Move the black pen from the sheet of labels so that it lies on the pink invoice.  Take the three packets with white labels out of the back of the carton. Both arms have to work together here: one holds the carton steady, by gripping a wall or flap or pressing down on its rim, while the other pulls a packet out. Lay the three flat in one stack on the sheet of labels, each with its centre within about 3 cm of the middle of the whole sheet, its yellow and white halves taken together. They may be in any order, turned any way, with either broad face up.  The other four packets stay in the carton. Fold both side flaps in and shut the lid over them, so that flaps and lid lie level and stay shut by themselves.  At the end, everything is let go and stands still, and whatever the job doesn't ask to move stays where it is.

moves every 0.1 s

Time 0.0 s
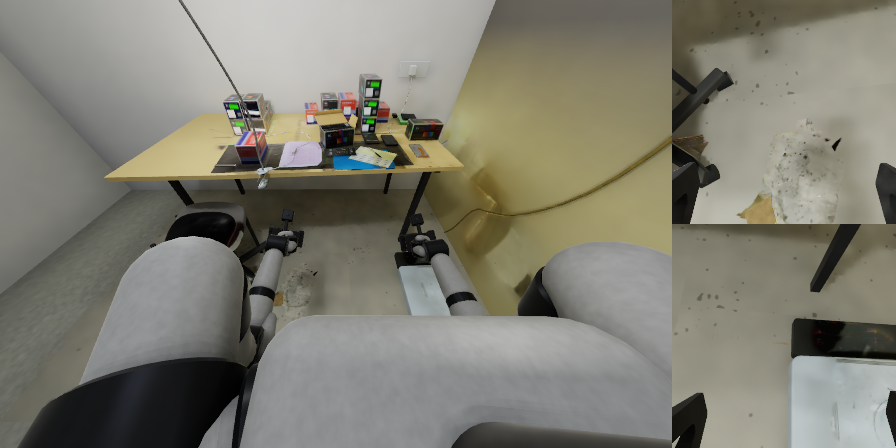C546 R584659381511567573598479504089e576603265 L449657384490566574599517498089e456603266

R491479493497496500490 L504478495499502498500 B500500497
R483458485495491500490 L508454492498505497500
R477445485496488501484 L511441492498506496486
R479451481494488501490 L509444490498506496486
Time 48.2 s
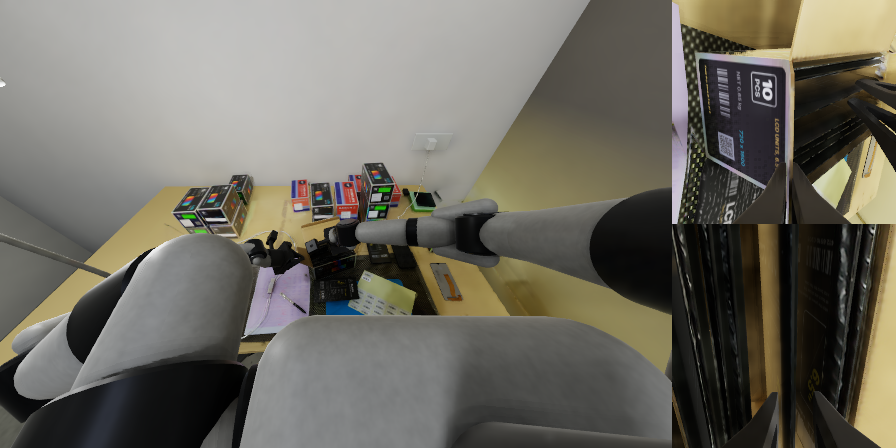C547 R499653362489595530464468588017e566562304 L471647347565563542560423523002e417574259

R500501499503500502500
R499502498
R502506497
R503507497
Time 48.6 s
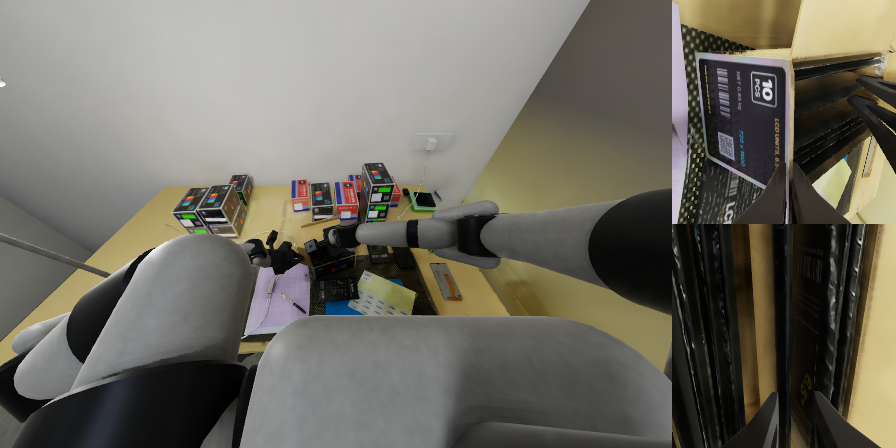C547 R498652362487594533465465587017e566563304 L471647347565563542560423523002e417574259

R502507498
R502508497
R502508496
R502508495495500499500
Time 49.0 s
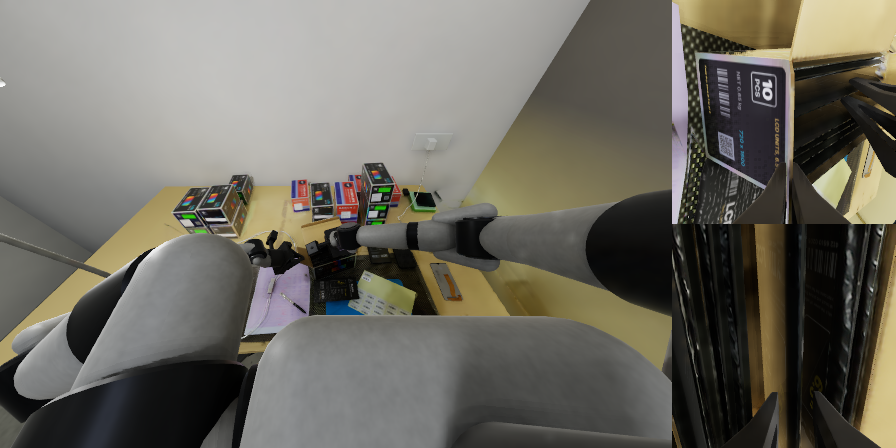C547 R499655362488594532465465587017e566564303 L471647347565563542560423523002e417574259

R502508494492500497500
R502506495490500496500
R499503495491500496500
R499501498494501498484
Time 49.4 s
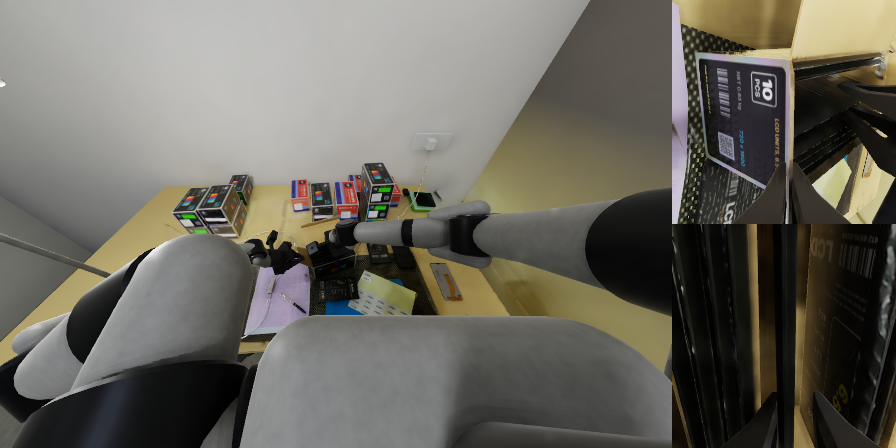C547 R500657361493597522463477590011e563563304 L471647347565563542560423523002e417574259

R498500498497500500484
R500501498
R500501497
R500501497
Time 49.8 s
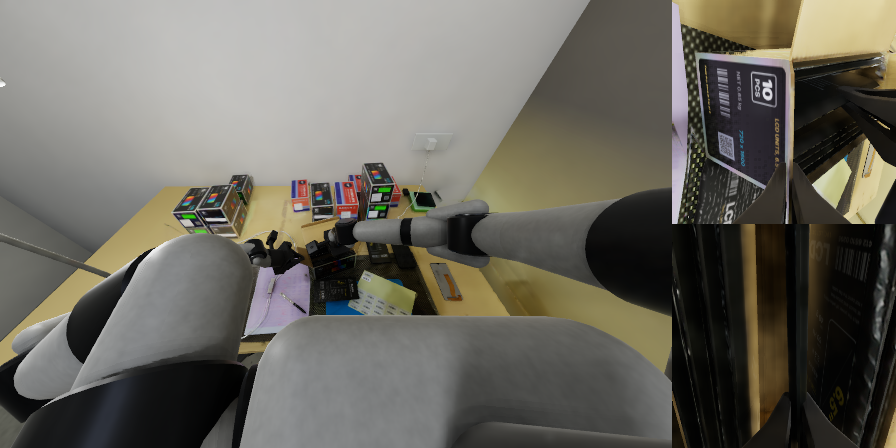C547 R500657361493597521463477590005e562563304 L471647347565563542560423523002e417574259

R500501497
R500501497
R500500498
R500500498
hold
R501490497
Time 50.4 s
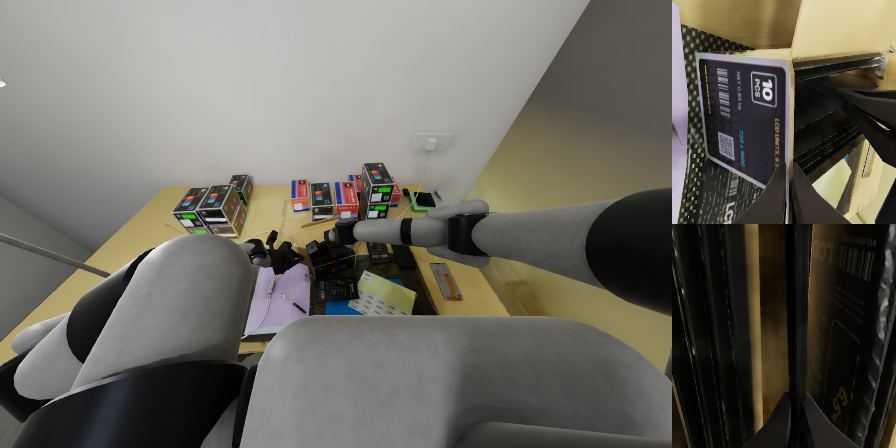C547 R500657360492598520463479590005e563562304 L471647347565563542560423523002e417574259

R502480495
R500463496503499501496
R500454498505498502496
R500446500506497503496
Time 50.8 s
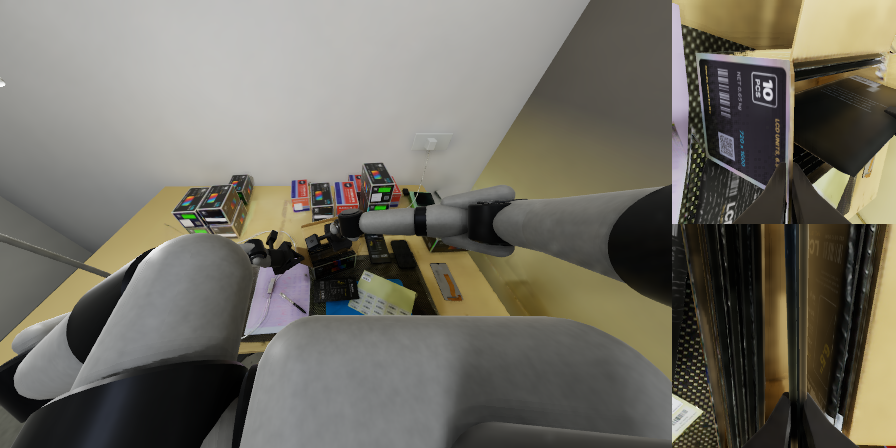C547 R501643358490597522463476590005e570555305 L471647347565563542560423523002e417574259

R501443501507497503496
R505446499507497503496
R508452497507498504496
R521467496511497506496
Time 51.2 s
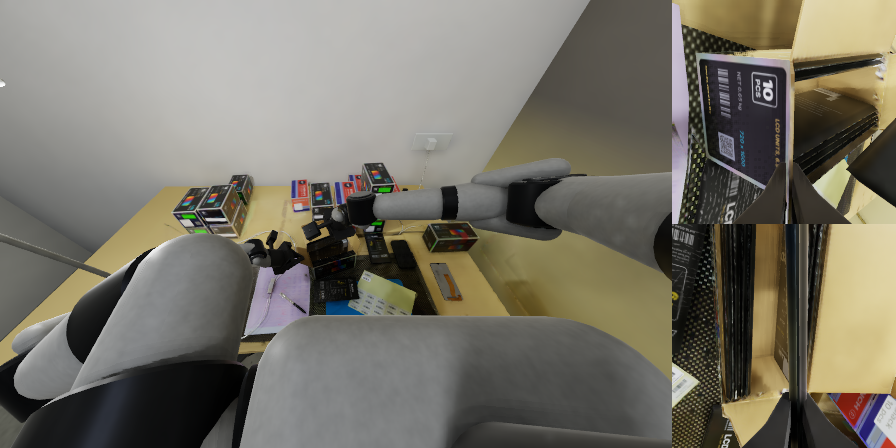C547 R500623355481594529459466584005e580544303 L471647347565563542560423523002e417574259

R532479494515496508496
R539494489515495507496
R539502486513495507496
R529503490509497505496
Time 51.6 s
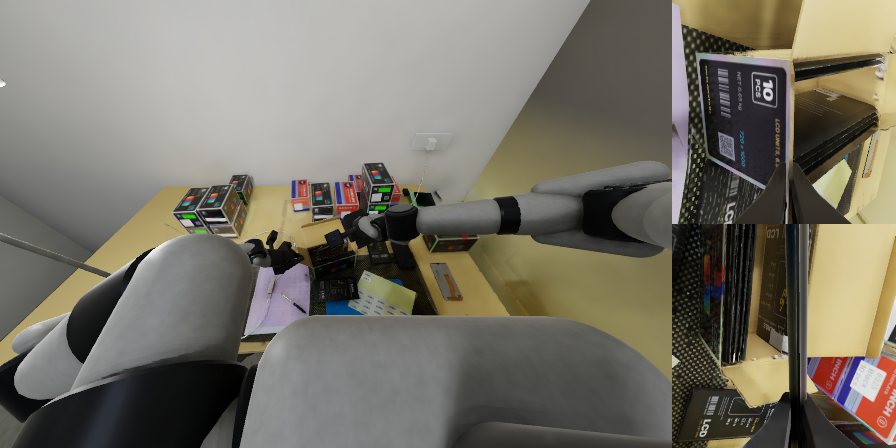C547 R513620350469585543458447574005e596540293 L471647347565563542560423523002e417574259

R529503489510497505496
R527501486513494508496
R526504485509496506496
R529510488509498504496
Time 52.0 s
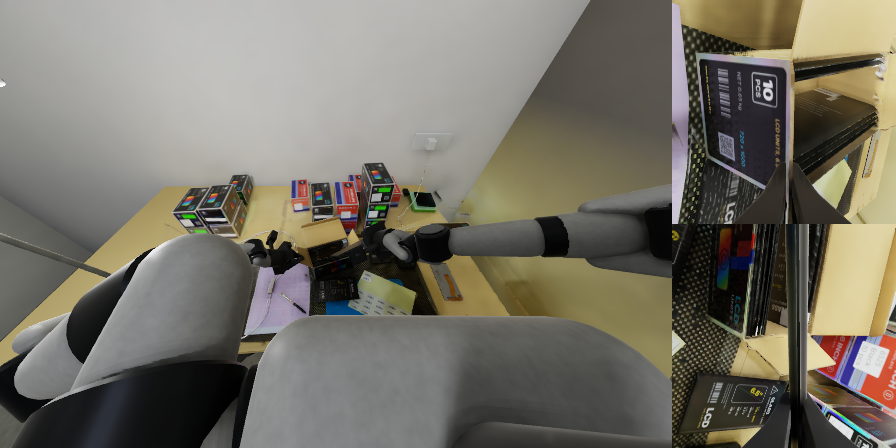C547 R523622345459575552459434563005e606538284 L471647347565563542560423523002e417574259

R524509486512495507496
R521511484509496506496
R525519485506498503496
R522518485507497503496
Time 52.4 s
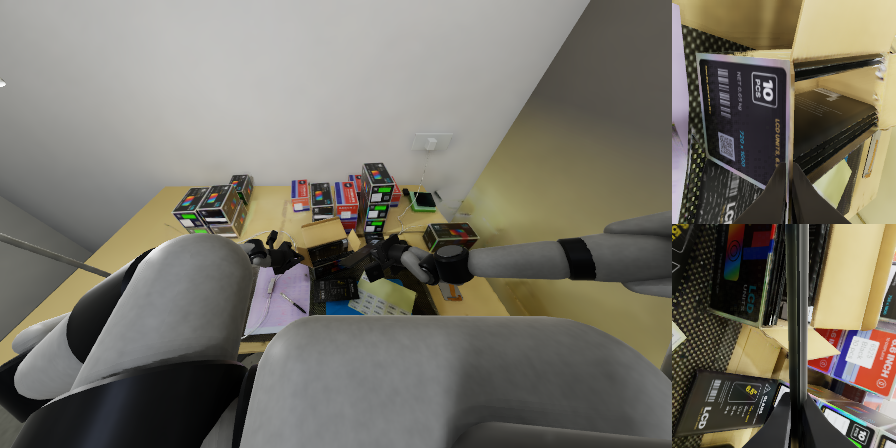C547 R530626340451566557461425553005e610539278 L471647347565563542560423523002e417574259

R520519485506498503496
R521525482505498502496e508516486
R518525483506498503496e508521486
R519528481505498503496
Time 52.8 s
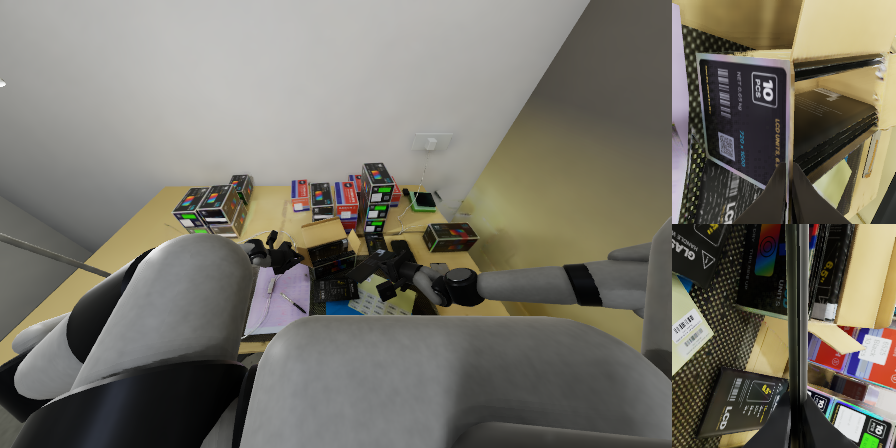C547 R538637332445558560463419545005e612546273 L471647347565563542560423523002e417574259

R513518487503499502496
R511515490504499502496
R512518488507497503496e504521488
R518529482506497503496e508532476
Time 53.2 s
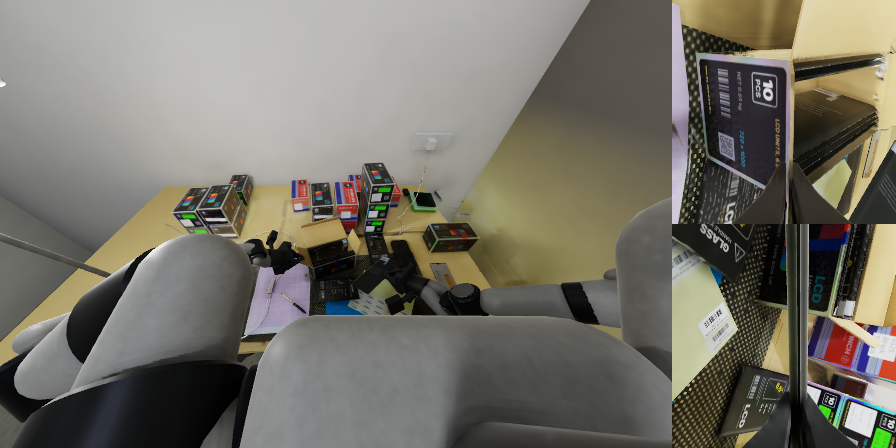C547 R542644329441551562465414537005e614553270 L471647347565563542560423523002e417574259

R512521482502499502496
R512525480500499501496
R510522488504498502496
R510524487504499502496e504534466
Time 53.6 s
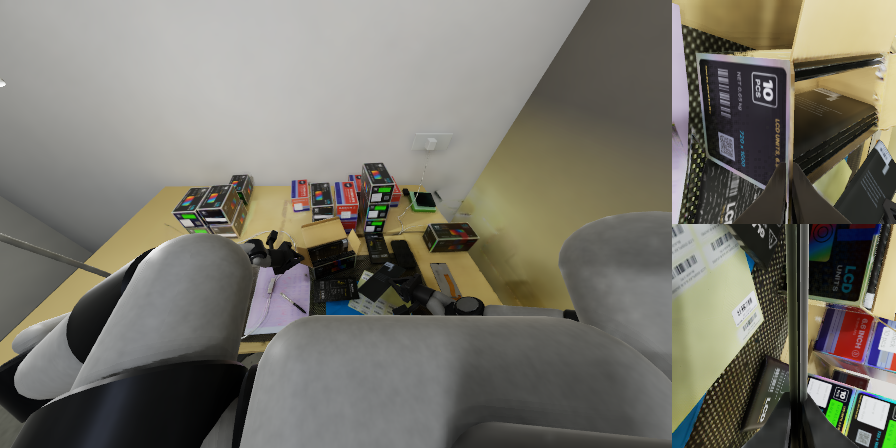C547 R548652327439547564466412532005e616563261 L471647347565563542560423523002e417574259

R504521478
R498519481498499502496
R499512496
R501511503
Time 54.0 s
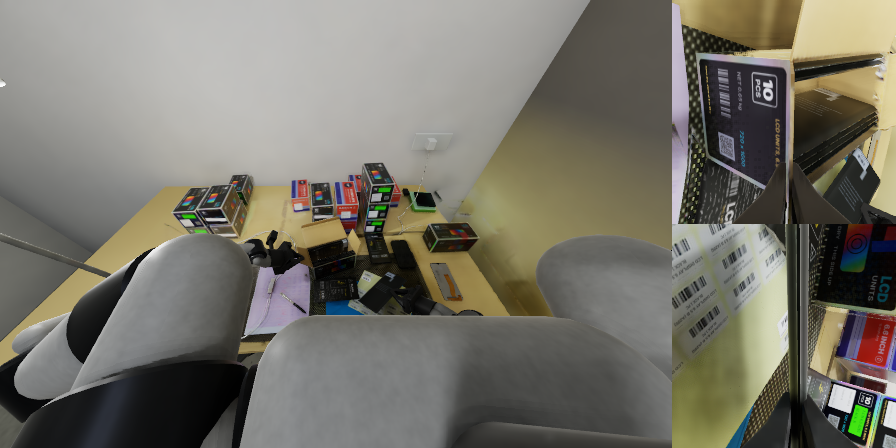C547 R549659322438547563467412534005e615570255 L471647347565563542560423523002e417574259

R497508500
R497508498
R499506500e497511489
R500503501e499509488
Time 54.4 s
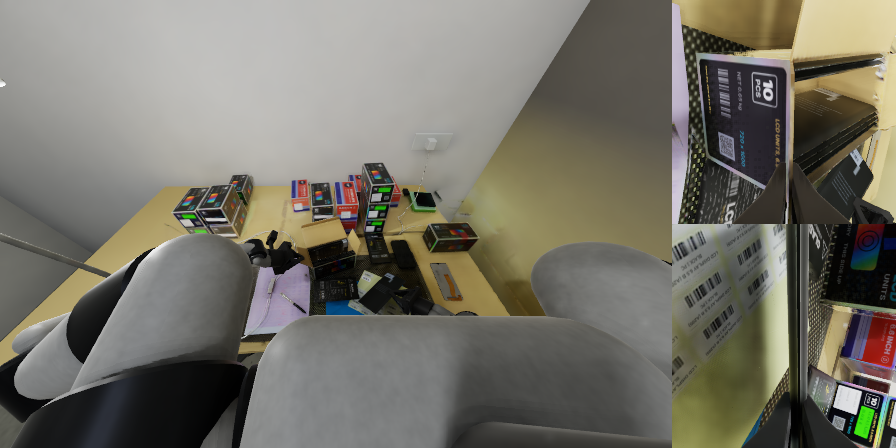C547 R550663323438546564467411533005e614575253 L471647347565563542560423523002e417574259

R497504496
R495505495
R498505500
R500502502501500499540e498507492
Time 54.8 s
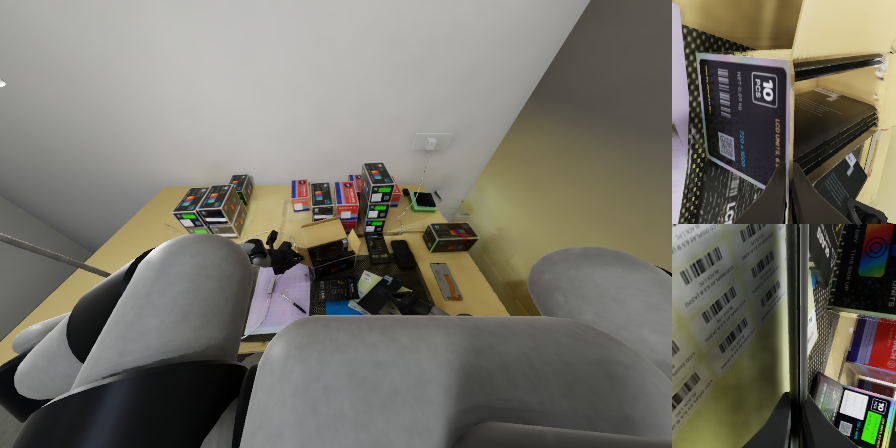C547 R549665322438547563468412534005e613577251 L471647347565563542560423523002e417574259

R500500501501499499540e499504492
R497499496501499500540
R498500496500499500521
R499499498501500500508
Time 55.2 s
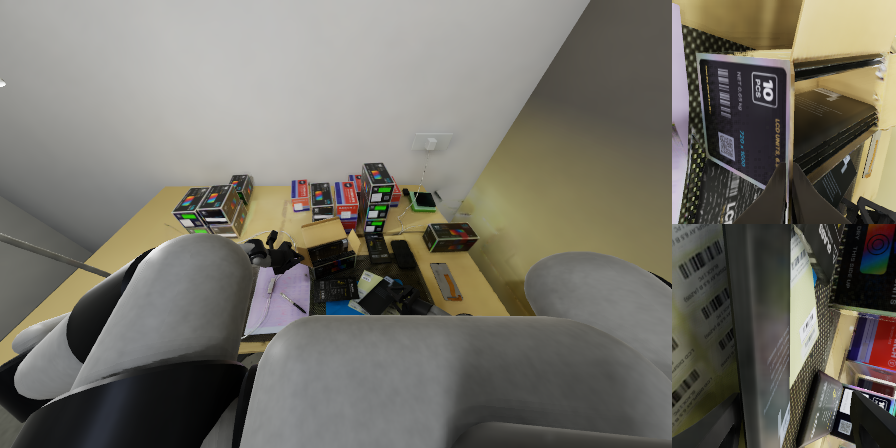C547 R549665322438547563467412533054e613579249 L471647347565563542560423523002e417574259

R499498499
hold
hold
hold
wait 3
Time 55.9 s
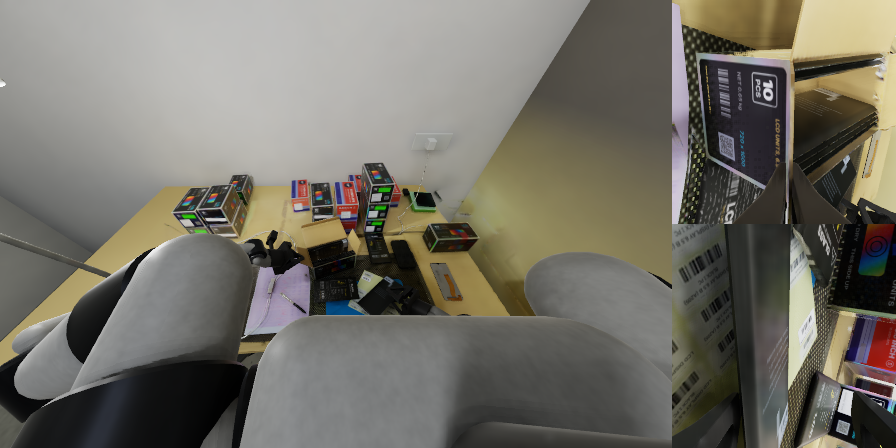C547 R549665322438546563467411533055e613578249 L471647347565563542560423523002e417574259

hold
R509498491
R517496483
R514477487495502497500
R505457497491505495500
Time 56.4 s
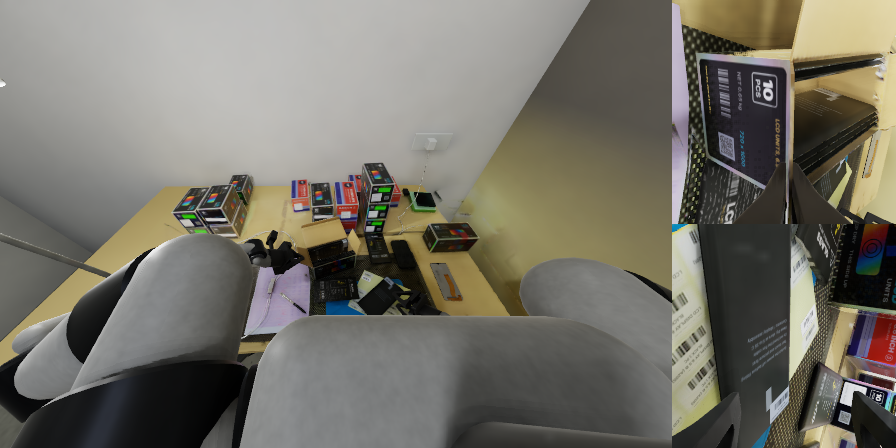C547 R551659316440550562467413537055e617571247 L471647347565563542560423523002e417574259

R491452514491506493494
R486462521490506491494e508472508
R476476521490506493485
R473485520491506494489
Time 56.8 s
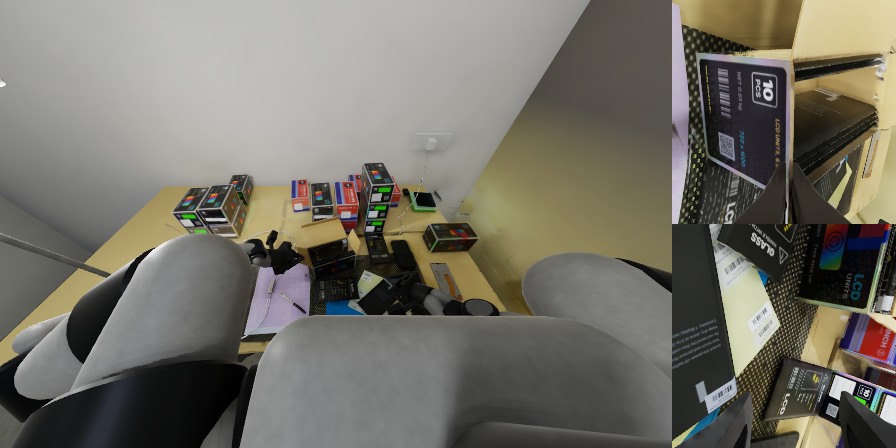C547 R545645322449562560462422549043e621561250 L471647347565563542560423523002e417574259

R473491521492506494495
R477489516495503498500
R478489517496503498490e491511514
R477492518493505495490e487514519
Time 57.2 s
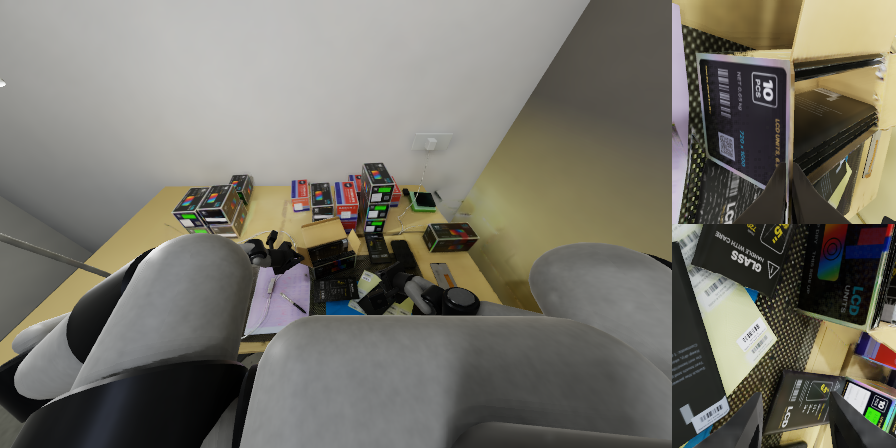C547 R535644327459574554461432562029e617568253 L471647347565563542560423523002e417574259

R470485527494505495495
R479486523497503497500
R478490517495503497490
R477495516492505494490
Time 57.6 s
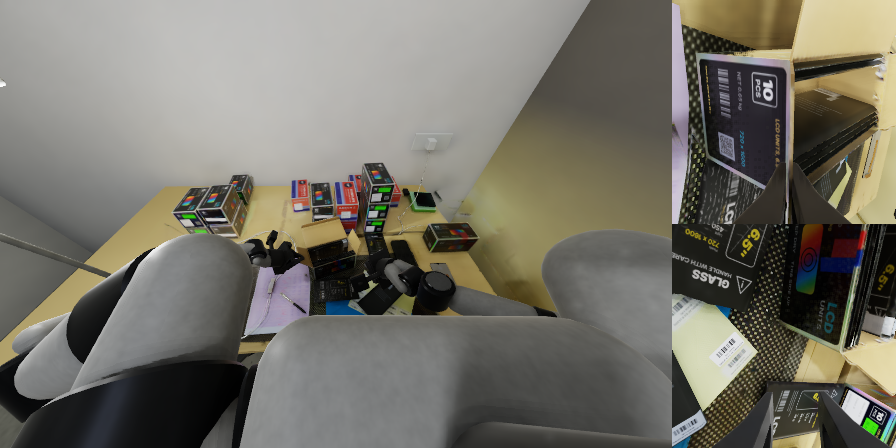C547 R526641335468581550460441570019e610576260 L471647347565563542560423523002e417574259

R468487524493505496495e472518534
R476488519496503498500e481506528
R481493522496503497500
R479501522493504495500
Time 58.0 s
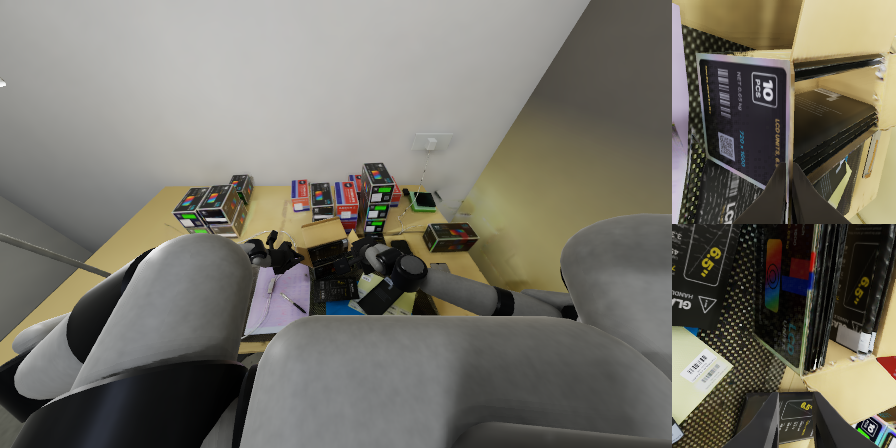C547 R518638342474585546462447576016e602581269 L471647347565563542560423523002e417574259

R470499524493504496500
R470498529495503497500
R474504531496502497500
R477508530496503497500
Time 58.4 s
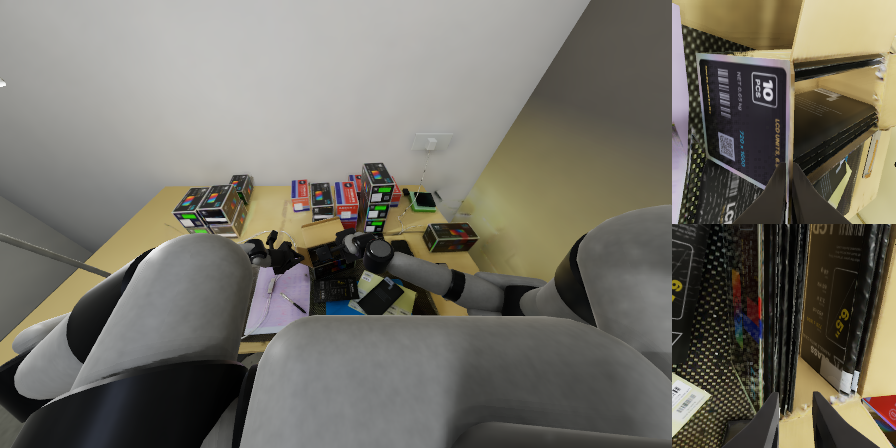C547 R507642352482591538463458583016e587586281 L471647347565563542560423523002e417574259

R484502521498502499500
R484501520498501499500
R486507522496501498500
R486507522496502498500
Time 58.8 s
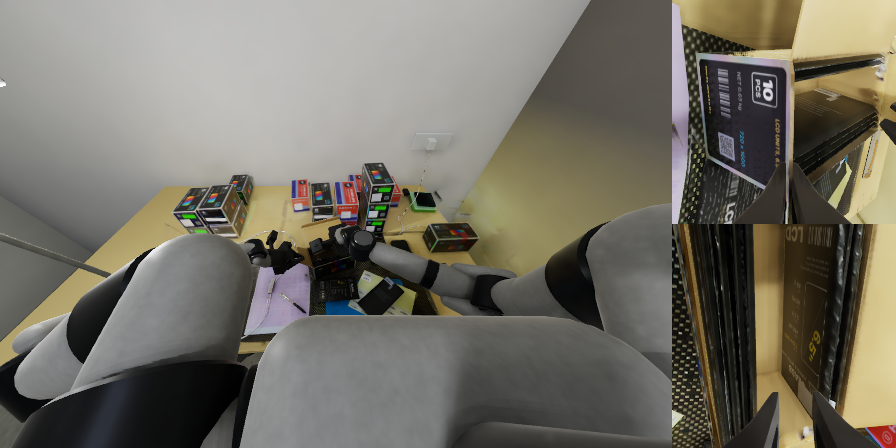C547 R502646360486593535464463586016e577588286 L471647347565563542560423523002e417574259

R485501518498501499500
R488501514498501499500
R494504510
R496505507
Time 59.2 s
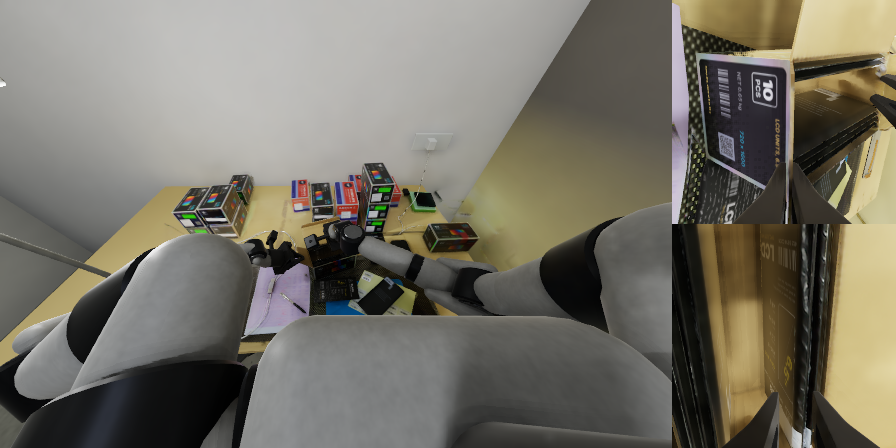C547 R498648364488594533465465587016e570588289 L471647347565563542560423523002e417574259

R498506506
R498505506
R497505504
R497506504
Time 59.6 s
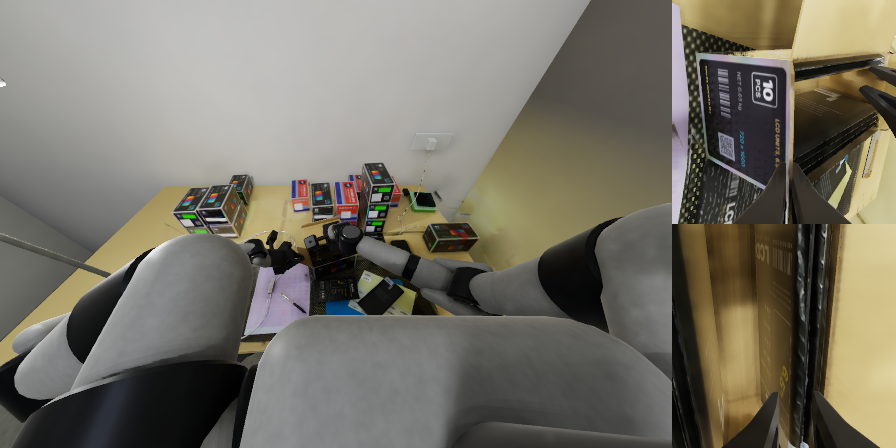C547 R497650365488594533465465587016e568588289 L471647347565563542560423523002e417574259

R498505505
R499502503
hold
hold
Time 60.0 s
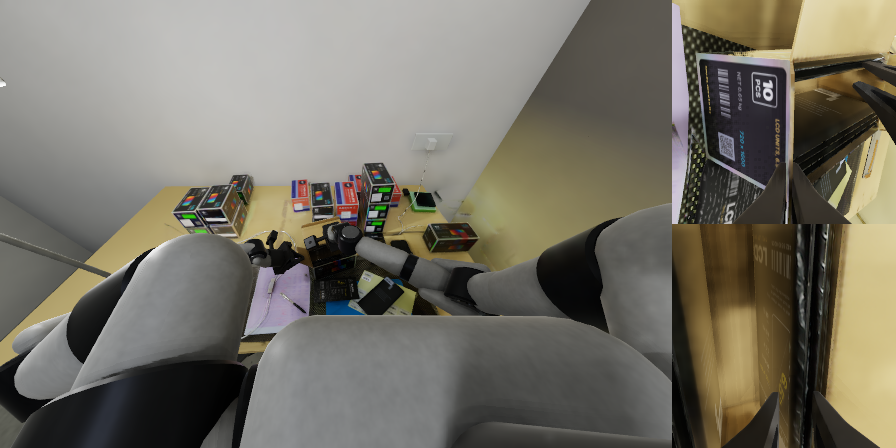C547 R497652366488594533465465587016e567588290 L471647347565563542560423523002e417574259

R499499502
R499499502
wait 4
R501501498
R502503496
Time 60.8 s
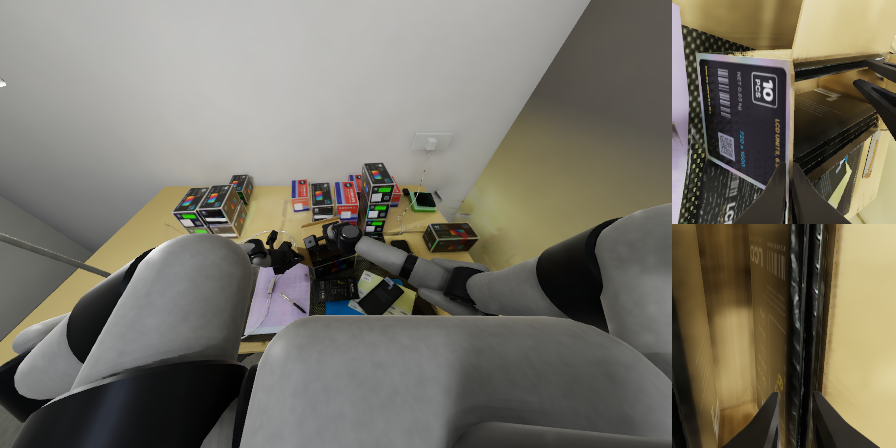C547 R497652366487594533465465587016e567588290 L471647347565563542560423523002e417574259

R501504497
R501503498
R500502499
R501503499
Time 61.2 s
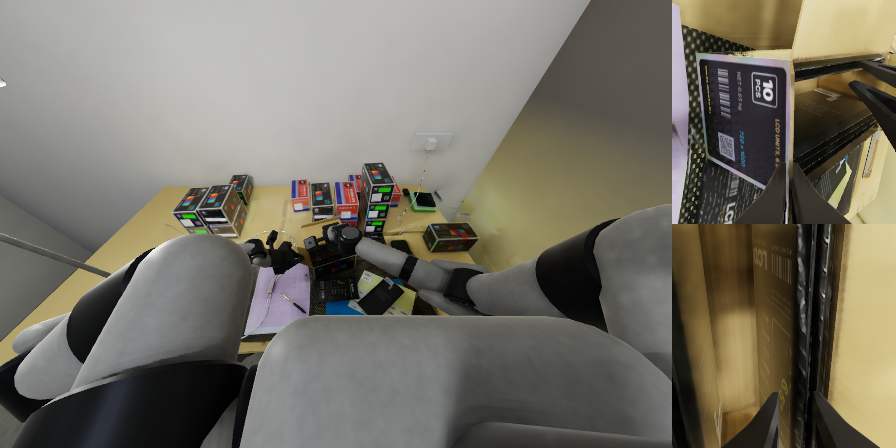C547 R497653366487594533465465587016e567589289 L471647347565563542560423523002e417574259

R501504498
R501504498
R501505498
R500500500500500500500
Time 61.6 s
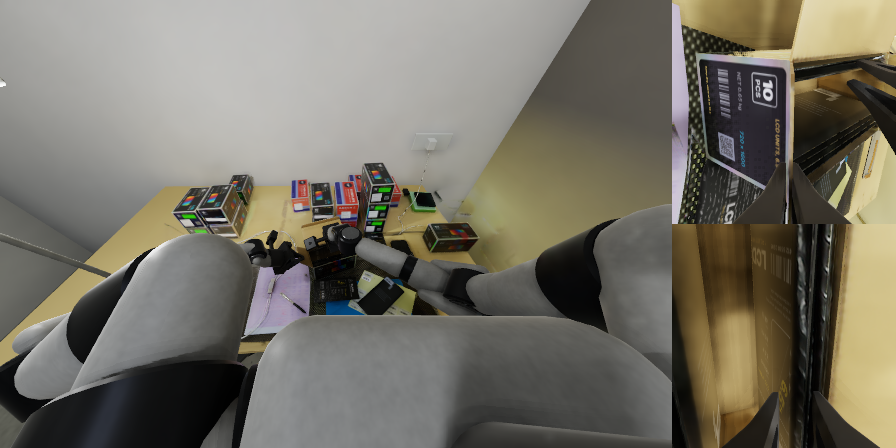C547 R497653366487593533465464587016e567589289 L471647347565563542560423523002e417574259

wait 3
R500502499
R500503499
R501503498
R501503497
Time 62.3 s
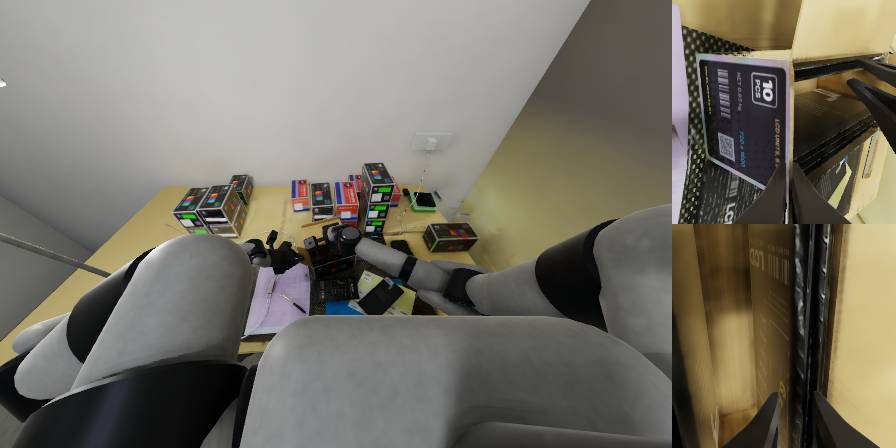C547 R497653366487593534465464586016e567589289 L471647347565563542560423523002e417574259

R502503495
R502503493
R503503492
R504504491
R503504493
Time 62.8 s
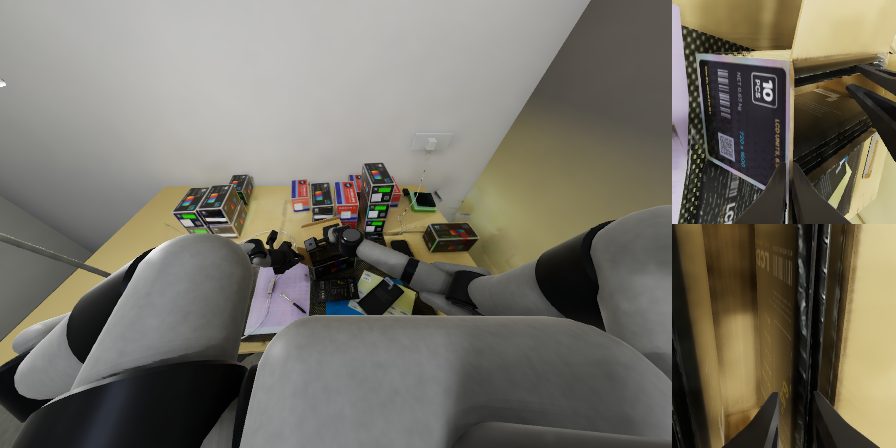C547 R497653365486593534465463586016e568590288 L471647347565563542560423523002e417574259

R502504494
R502503495
R502503495
R502503495
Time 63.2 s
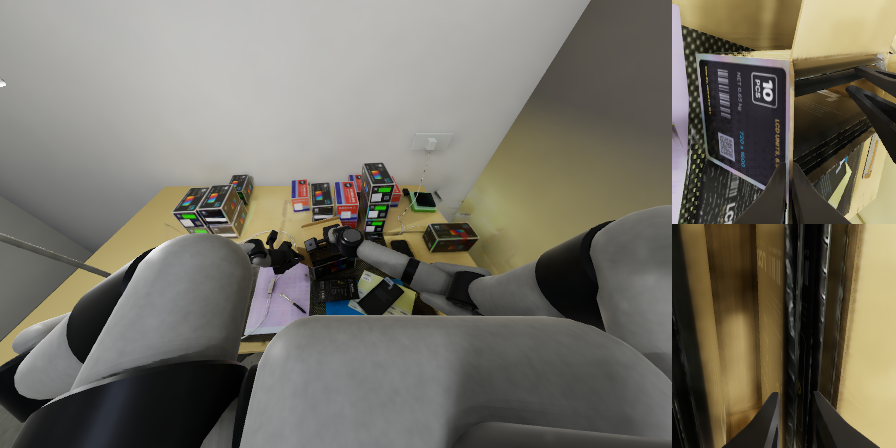C547 R497653365486593534465463586016e568590288 L471647347565563542560423523002e417574259

R502503496
R501502497
R501502497
R501502498
R501502498
R501502498
R500501499
R500500499
R500499500
R500498500
R500497500
R500496501
R500496501
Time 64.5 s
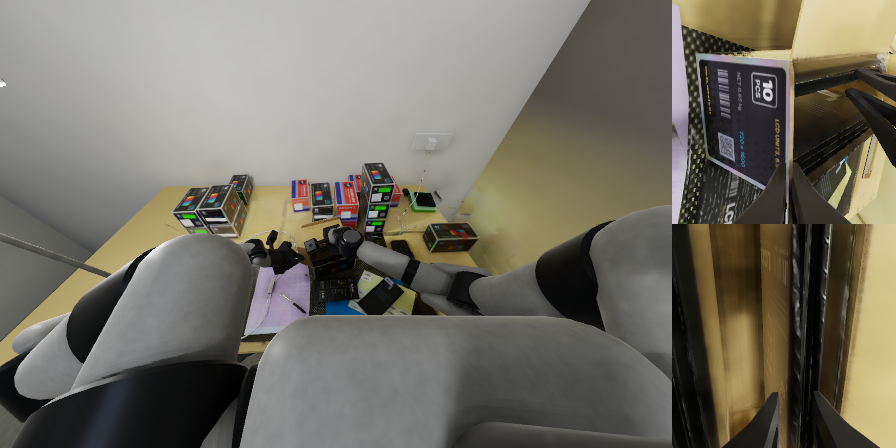C547 R497653364486593534465463586016e568590288 L471647347565563542560423523002e417574259

R500494502
R500493502
R499492502
R500490503
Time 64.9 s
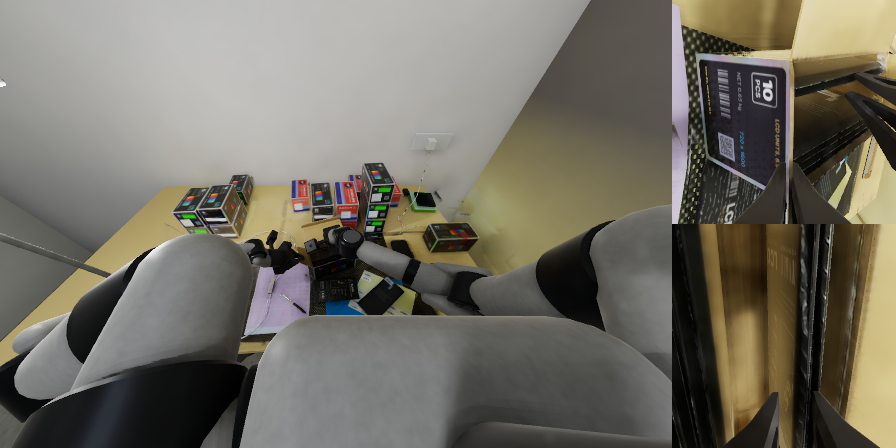C547 R498653363487593533465464587016e568590288 L471647347565563542560423523002e417574259

R499488504
R499486505
R497485507
R497489507
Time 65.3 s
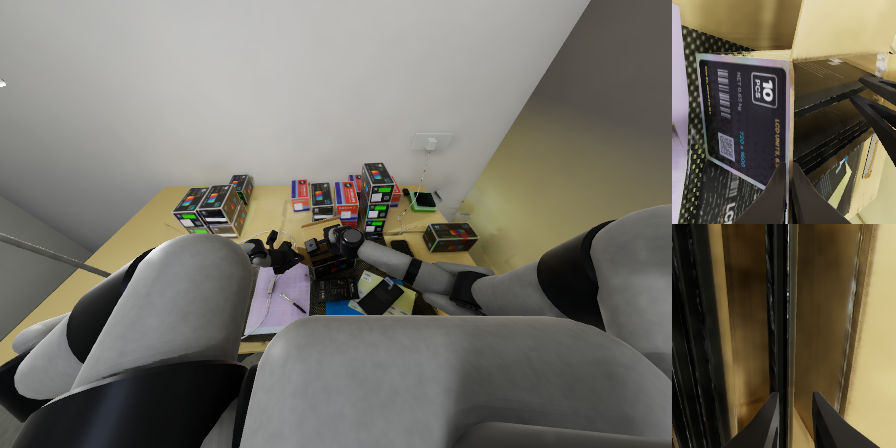C547 R498652363487594533465465587016e569589288 L471647347565563542560423523002e417574259

R497493507
R497495508
R497496508
R495495508
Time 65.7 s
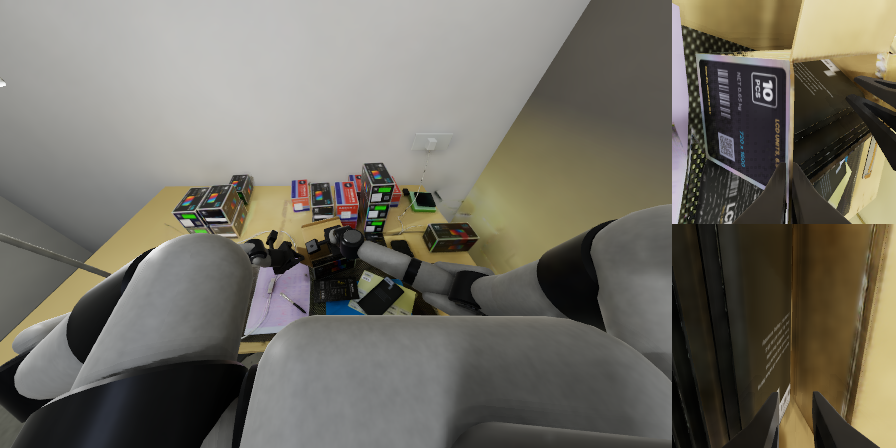C547 R499653363489594532465466587016e569589288 L471647347565563542560423523002e417574259

R494494509
R496493508
R496492507
R496492507
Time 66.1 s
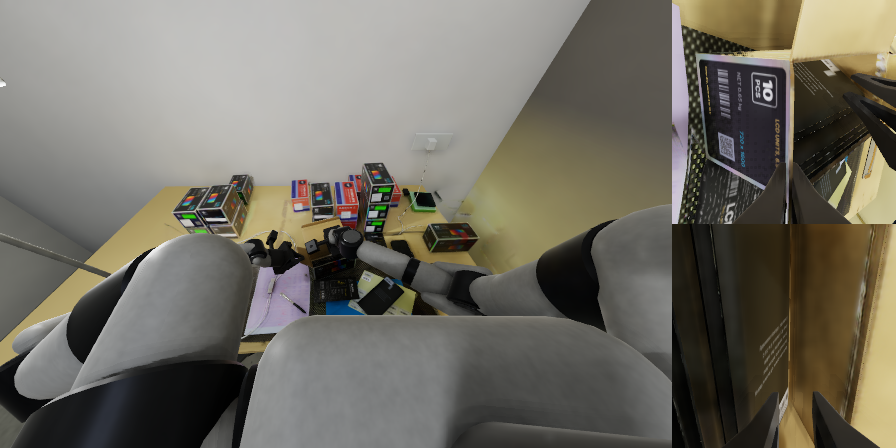C547 R498654363488594532464466587016e568589288 L471647347565563542560423523002e417574259

R496491507
R497491507
R497491507
R497493506
R497495504
